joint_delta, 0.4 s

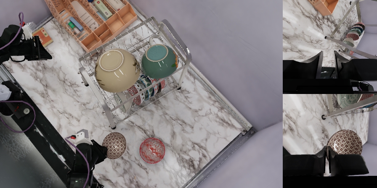R joints 45 39 40 -47 11 -39, 174 -196 161, 59 35 -73, 80 -28 53, 4. L joints 10 54 60 -53 18 -45, 249 275 239, 69 -18 -70, 48 -60 63, 35. Camera 222 -401 1592, 16 19 -97, 75 -66 0

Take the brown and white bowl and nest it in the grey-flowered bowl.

R273566515527350397496 L596482492528494653501
